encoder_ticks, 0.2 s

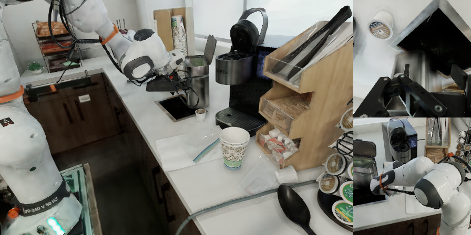R joints 22 6 5 -137 33 177 -46, 572 244 124, 48 29 -83, -61 79 -8, 70. Camera 192 -551 488, 35 80 -49, 89 -45 -10
2293,2118,2105,487,2421,4061,1526,70

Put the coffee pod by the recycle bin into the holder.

2340,2114,1991,484,2231,4015,1781,70
